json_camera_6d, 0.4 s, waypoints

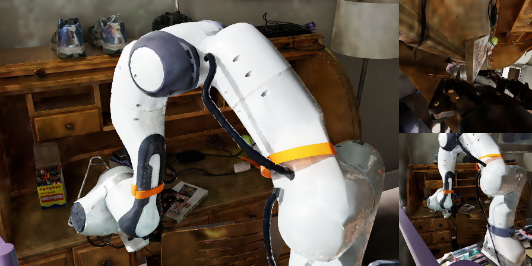R -65 241 1128, 61 16 78, 32 -95 -5, 85. Camera 715, 0 -90 -43
{"arm": {"position": [-0.065, 0.241, 1.128], "rotation": [-0.728, -0.283, 0.624, 0.321, -0.946, -0.055], "gripper": 0.085}}

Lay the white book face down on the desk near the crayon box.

{"arm": {"position": [-0.071, 0.245, 1.134], "rotation": [-0.751, -0.278, 0.599, 0.319, -0.947, -0.040], "gripper": 0.080}}
